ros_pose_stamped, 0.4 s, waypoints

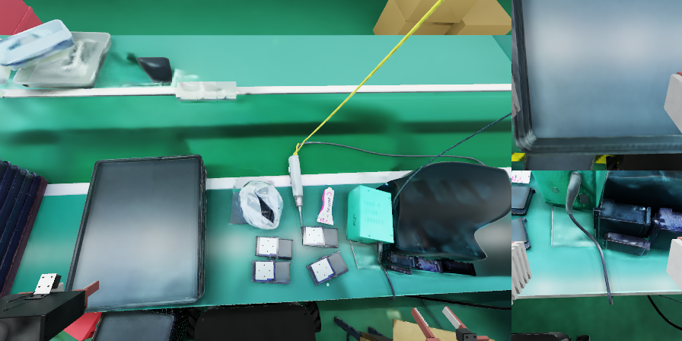R 303 -408 169, 75 -1 -66, 0 -100 1, 70. L 394 410 203, 30 2 -95, 1 -100 -1, 70. Camera 424 23 763, 40 -4 -91, -4 -100 3
right_pose: {position: {x: 0.3035, y: -0.4083, z: 0.1692}, orientation: {x: 0.912, y: 0.002, z: 0.410, w: 0.007}}
right_gripper: {position: 0.0700}
left_pose: {position: {x: 0.3935, y: 0.4101, z: 0.2028}, orientation: {x: -0.988, y: -0.003, z: -0.152, w: 0.008}}
left_gripper: {position: 0.0700}

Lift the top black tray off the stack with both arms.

right_pose: {position: {x: 0.3070, y: -0.3657, z: 0.1731}, orientation: {x: 0.909, y: 0.059, z: 0.413, w: -0.012}}
right_gripper: {position: 0.0488}
left_pose: {position: {x: 0.4092, y: 0.4144, z: 0.2024}, orientation: {x: -0.984, y: -0.005, z: -0.176, w: 0.006}}
left_gripper: {position: 0.0487}
